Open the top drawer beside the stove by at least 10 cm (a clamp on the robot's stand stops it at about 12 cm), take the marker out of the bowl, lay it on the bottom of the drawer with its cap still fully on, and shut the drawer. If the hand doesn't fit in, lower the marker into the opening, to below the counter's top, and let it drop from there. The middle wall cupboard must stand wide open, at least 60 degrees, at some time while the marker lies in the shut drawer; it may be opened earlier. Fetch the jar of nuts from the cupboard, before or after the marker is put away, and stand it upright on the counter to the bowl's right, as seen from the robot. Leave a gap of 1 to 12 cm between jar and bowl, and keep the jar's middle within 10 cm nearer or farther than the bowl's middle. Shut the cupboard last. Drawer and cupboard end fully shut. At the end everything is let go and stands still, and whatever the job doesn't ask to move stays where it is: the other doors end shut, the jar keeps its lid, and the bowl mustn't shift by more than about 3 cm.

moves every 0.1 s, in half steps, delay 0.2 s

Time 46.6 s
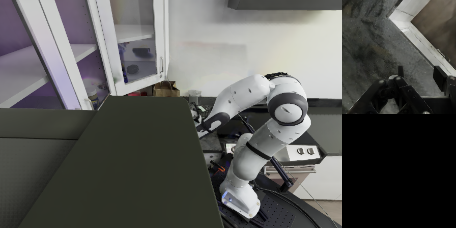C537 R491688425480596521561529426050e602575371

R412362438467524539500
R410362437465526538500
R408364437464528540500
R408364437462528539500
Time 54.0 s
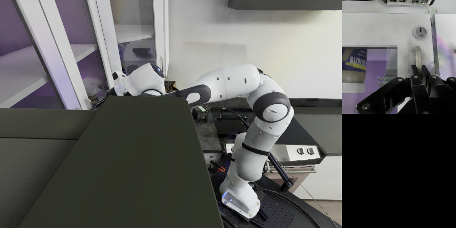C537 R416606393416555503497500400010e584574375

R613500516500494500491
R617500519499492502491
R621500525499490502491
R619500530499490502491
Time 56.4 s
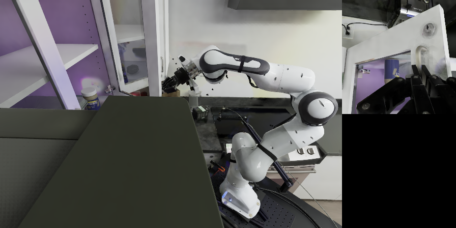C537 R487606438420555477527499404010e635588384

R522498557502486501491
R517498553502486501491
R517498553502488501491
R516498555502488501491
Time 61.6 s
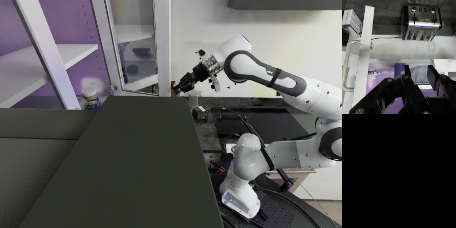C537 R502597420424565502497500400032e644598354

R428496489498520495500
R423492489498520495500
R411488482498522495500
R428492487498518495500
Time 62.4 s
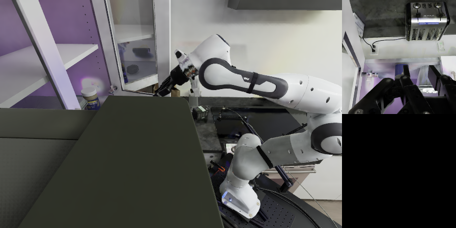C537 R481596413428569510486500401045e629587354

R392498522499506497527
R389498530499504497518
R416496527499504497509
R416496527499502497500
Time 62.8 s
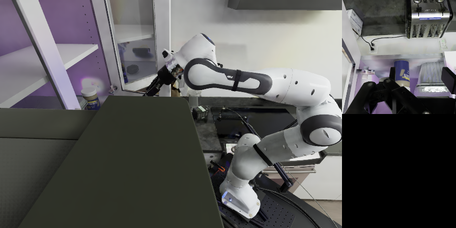C537 R467597414429570510487500401081e618581358

R413494528501500498500
R405492527
R422494523502500501500
R416496525503498499500
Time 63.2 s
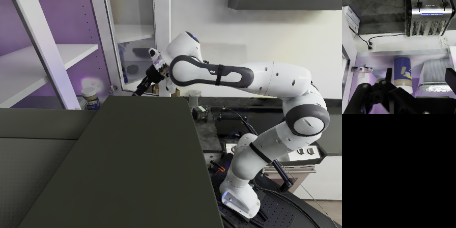C537 R456597417430571508488499401081e608577364

R412496525503496499500
R402494528504496499500
R420494522
R415496522504496499500
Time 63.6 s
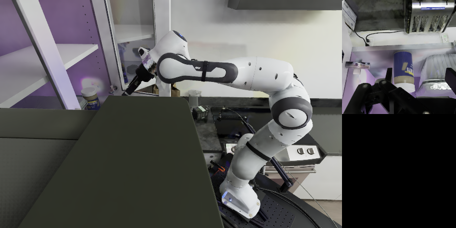C537 R445597420431572506490498401081e598575370

R411494523504494499500
R406492525504494499500
R420492522504494499500
R427494518503496497500
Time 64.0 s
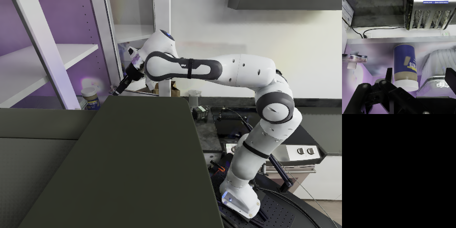C537 R433597423431572504493498400081e587574375

R438494513
R445492510503496497500
R455492507
R464494504
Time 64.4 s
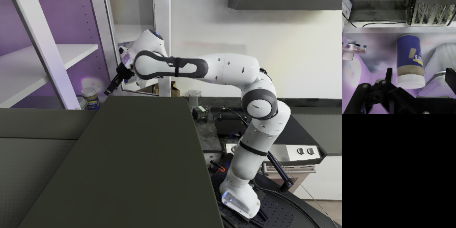C537 R423598426431572503495500400081e577575381

R471494502501498496500
R477494500
R479494499
R479494499499498497500
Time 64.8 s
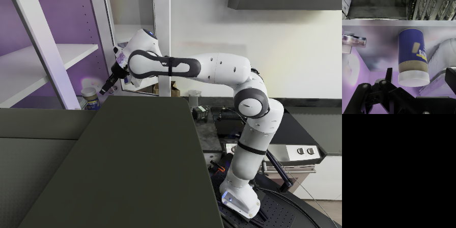C537 R418598427431572503496500400081e573576383

R479496499
R486496497
R491496497
R496494494
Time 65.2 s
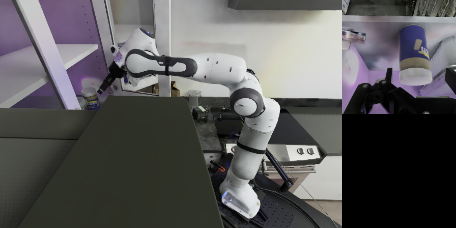C537 R416598428431572502497499400081e570577385

R501494492
R502494490
R503494491
R503496492
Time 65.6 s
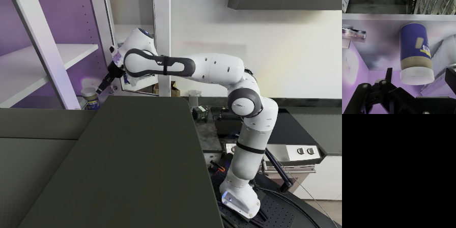C537 R415598428431572501497499400081e569577385

R503498497
hold
R503500503
R503500503
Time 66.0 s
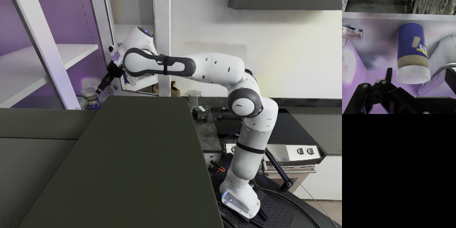C537 R415597427432573501498500400081e569577385

hold
hold
hold
hold
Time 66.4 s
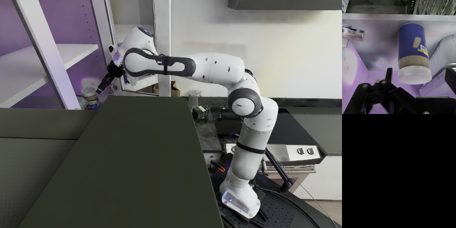C537 R415597428432573502497499400081e569578385

R492508499
R484516498
R460534498
R445546499
R440544502
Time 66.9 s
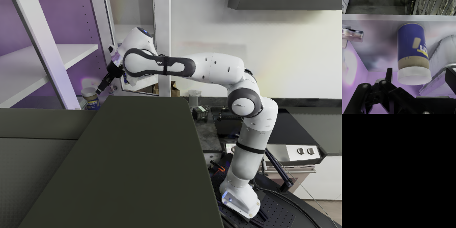C537 R414599427432574501497499400081e567578386

R435536504
R439526503
R444518503502500505500
R449514500502500505500
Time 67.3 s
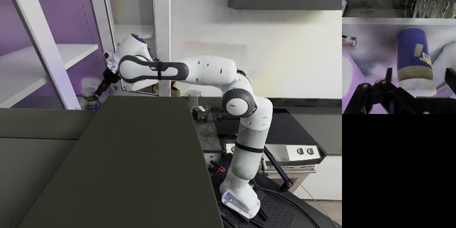C537 R408606427434575501497499400081e563580388

R455510501502500505500
R458508499502500507500
R462506499502500507500
R465506498502500507500
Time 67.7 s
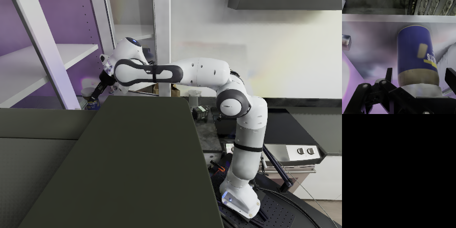C537 R404609427434575501497499400081e559582390

R465506498502500507500
R467504497502500505500
R471502498502500505500
R475500497502502505500
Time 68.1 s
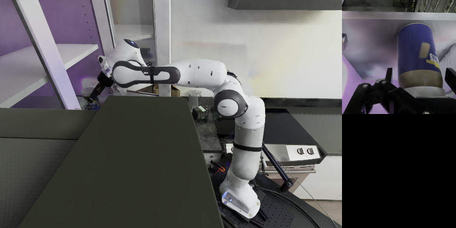C537 R402610428434575501498499400081e557583390

R480498497502502505500
R482498498502500507500
R482496496502500507500
R484498496502500507500
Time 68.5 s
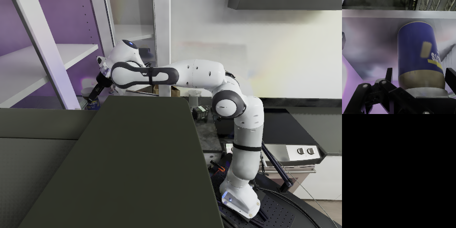C537 R401610428434575501497499400081e556583391

R487500495
R492502497
hold
hold
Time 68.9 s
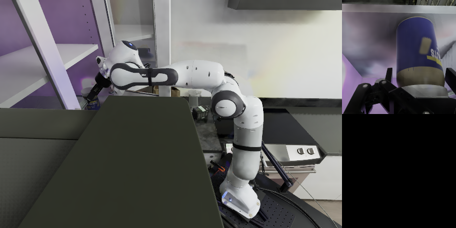C537 R398610427432573501497499400081e555584391

R503500503
hold
hold
R503500497
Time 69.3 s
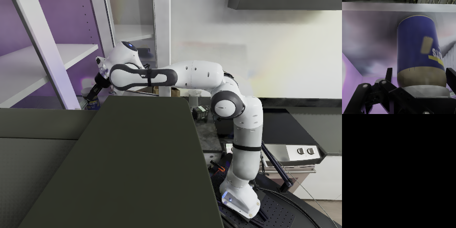C537 R398610428432573502497500400081e555584391

R503500497
R503500497
hold
hold
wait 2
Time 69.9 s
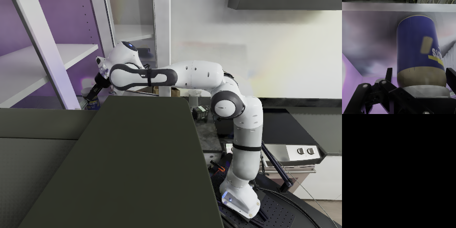C537 R398610427432573502497499400081e555584391

hold
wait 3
R503500499501500498460
R502500501501500498460
R502500501501500498460
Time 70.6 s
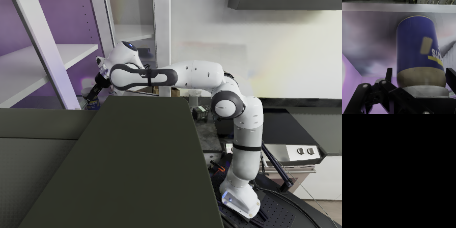C537 R398610427432573502497500400078e555584391

R502502501501500498460
R502502501501500498460
R502502501501500498460
hold
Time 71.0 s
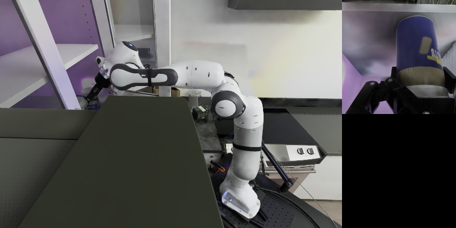C537 R399610427432573502497500400068e555583390

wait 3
R506496500
R508492501
R528480499
R545470499
R568464499502504501490
R591462497501506503490
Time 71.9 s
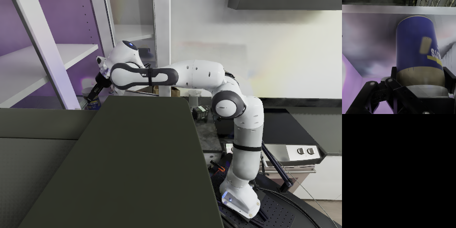C537 R401610427433574502497500400068e558582390

R593466496499506504490
R602484490499510504490
R602500488499514504490
R597510486498516506490
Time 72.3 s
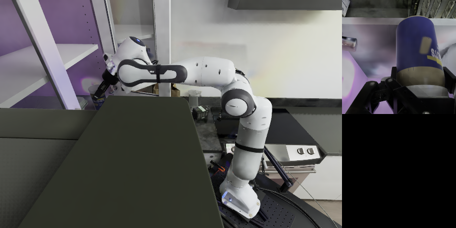C537 R414606427434575505494501400068e568578385

R587528483497520508490
R577542481497524509490
R571554479498526510490
R550538484498520510490
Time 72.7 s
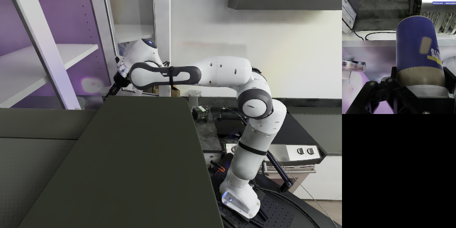C537 R425611426435576508488501401068e578575380

R544540484501520509490
R542542485503520510490
R544552484503522510490
R533538486504518508490
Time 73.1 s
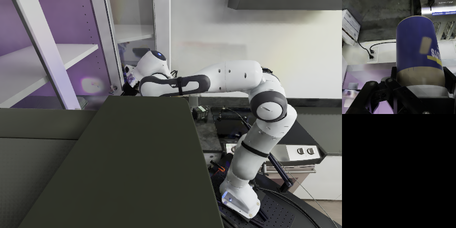C537 R433620424436576512481499402068e586574375

R531542490504514508490
R525546494504512508490
R525556496503512510490
R516542497503510510490
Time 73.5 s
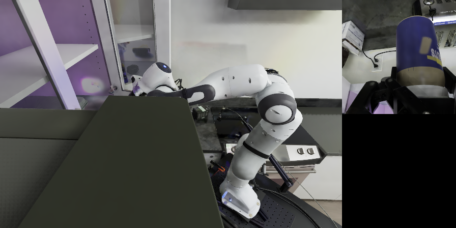C537 R439631421437576516476500403068e590574372

R514546497503510510490
R512548496503508510490
R514556497503506510490
R508540496501506509490
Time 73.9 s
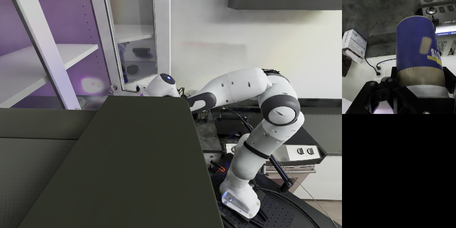C537 R444644421438576518473501404068e591574371

R506544496501506509490
R503548492500504511490
R503560492500504511490
R496546492500502511490
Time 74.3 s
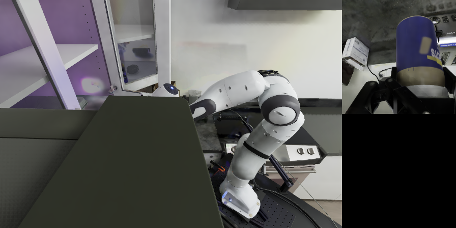C537 R448655421439577519472501404068e591574371

R496550494501502509490
R496552499501502509490
R498562499501502509490
R494548500503500510490
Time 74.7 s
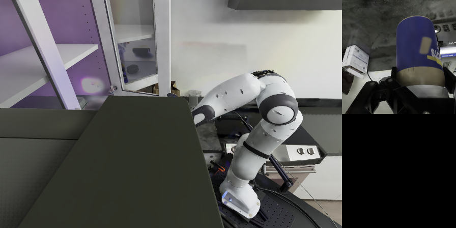C537 R451665419439577519471500404068e589574373

R495552502503500510490
R495556502503500510490
R499564504503502510490
R494548504504502508490
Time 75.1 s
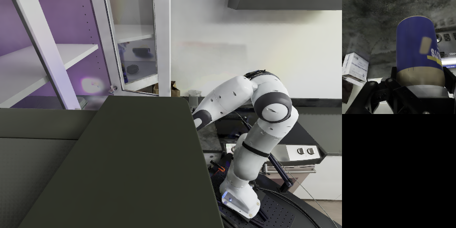C537 R454676419439577518471500404068e585574376

R497552508504502508490
R499554515505504508490
R503560516503506510490
R514558533503512510490
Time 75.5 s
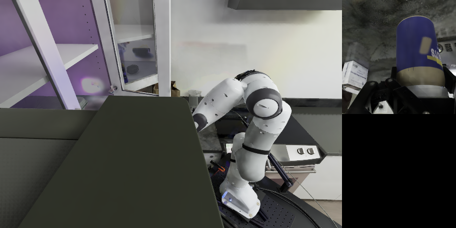C537 R458688419439577519471500404068e579575381

R517550547501514509490
R514534554501516509490
R516520567500518511490
R519510577502520511490
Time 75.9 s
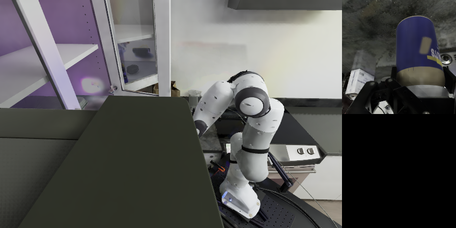C537 R464698424441578522466501406068e573576384

R522506585502522511490
R513498569502516511490
R516496567503516510490
R522494570502518511490
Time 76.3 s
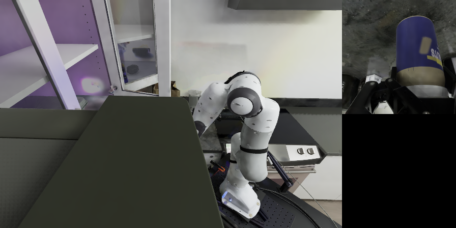C537 R470702435443578528457501410068e570577386

R529494579502520511490
R520492563502516511490
R525490565503518510490
R529486566503518510490
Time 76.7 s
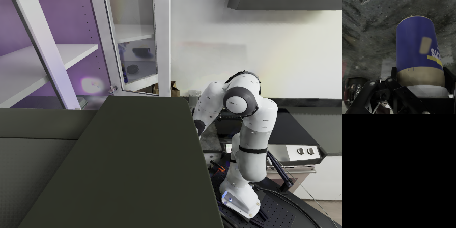C537 R476704444446578532450501413068e569578388

R539484574503522510490
R528482563503518510490
R534480565502520511490
R537478567504520512490
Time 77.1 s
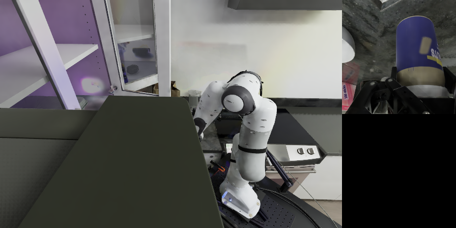C537 R484706452449578537443502418068e570578390

R545478576505522510490
R534478564505518510490
R536476566505518510490
R539476569505518510490
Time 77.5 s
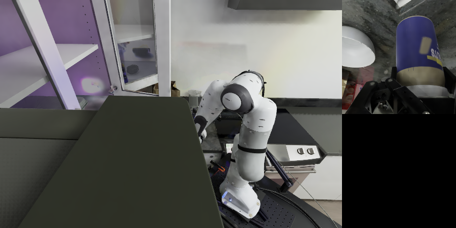C537 R492706461453578541436501423068e571578391

R547476577505520510490
R534476564505516510490
R536476566505518510490
R537478567505518510490
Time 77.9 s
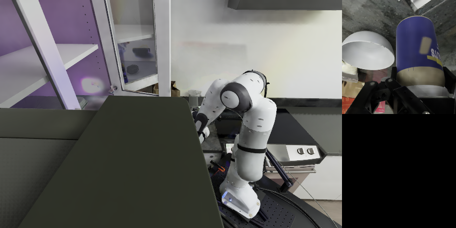C537 R501706469457578545429502429068e572578393

R545478576507520511490
R534478565507516509490
R536480571507518509490
R535480574505518508490
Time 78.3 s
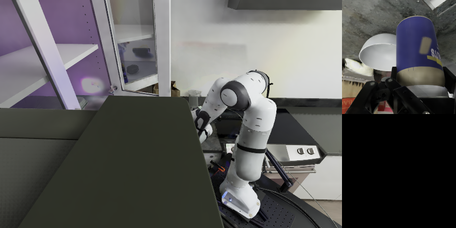C537 R509706477460578549423501436068e574578395

R541480585507520509490
R530480577508516507490
R532480582508518507490
R533482584508518507490
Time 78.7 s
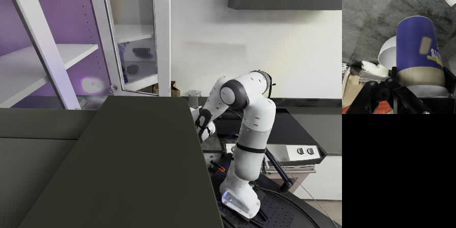C537 R518706485464578552418501443068e575578396

R541482592508520507490
R532482582508516507490
R527488589508516507490
R523492596508516507490
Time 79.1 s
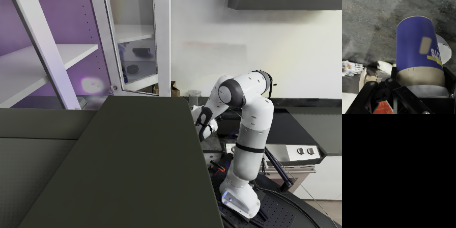C537 R526706493469577555413501450068e574579399

R524496604509516505490
R512508613509514505490
R497518618509512505490
R482528619508510507490
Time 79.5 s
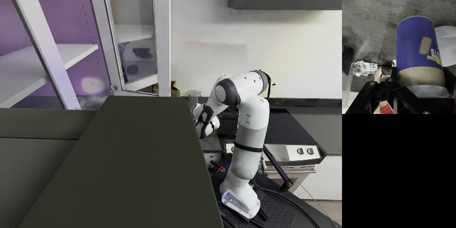C537 R533707503474577558410501457068e572581404

R474522595508506507490
R467528597508504507490
R464530598507502509490
R463534608507502509490
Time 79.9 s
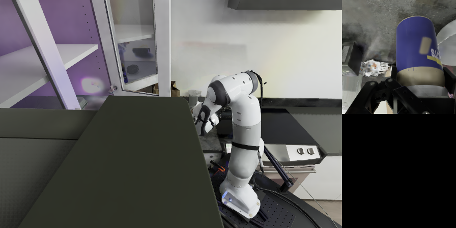C537 R535712514477577560408503461068e567586412

R466526594509502510490
R466534592509502510490
R462538582507502511490e481562570
R459538577507500511490e486562567
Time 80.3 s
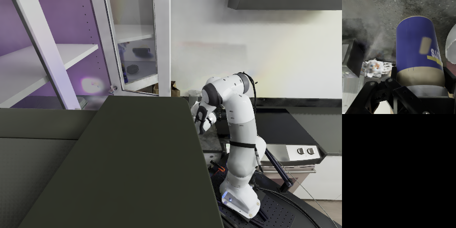C537 R534717525479576561407504463068e563593420

R463534572507502511490
R467530560507502511490
R469524550507502511490
R469520540507502511490
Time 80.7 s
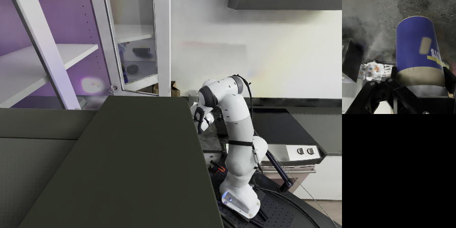C537 R533724531479576561407504463068e560599426

R468516535506502513490
R469512531506502513490
R470510530506502513490
R473510528506502513490
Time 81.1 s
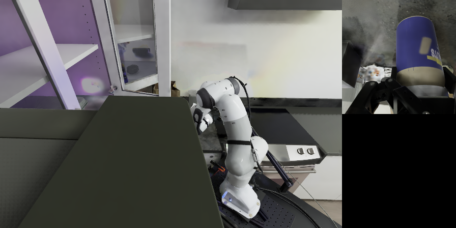C537 R532728533479576561407504463068e559603430

R473510526506502513490
R474504525506502513490
R475500523506502513490
R476500519507502511490
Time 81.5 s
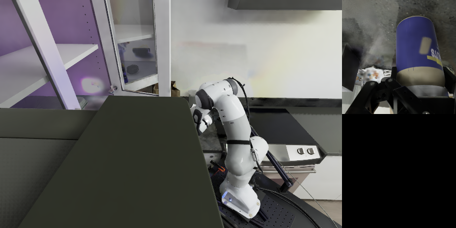C537 R532730534479576561407504463068e558604431

R477500517505502510490
R475500516505502510490e508516518
R475500516505500510490e508514518
R477500515505500508490
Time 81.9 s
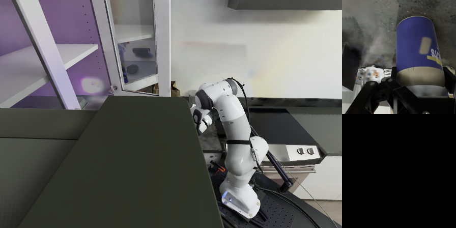C537 R531730535478575562407503464068e558605432

R489500513505498504490
R497500509
R501498504
hold
